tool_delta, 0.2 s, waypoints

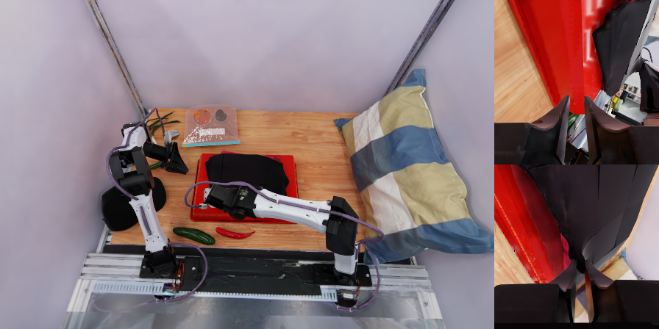R 7 835 399, -5 78 63, 4 -62 78, 9. L -240 888 530, 84 55 0, 55 -84 -7, 19. Camera 995, 1 85 53, 100 -1 0

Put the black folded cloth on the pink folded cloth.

R485485510510493499491 L500500500500500500499
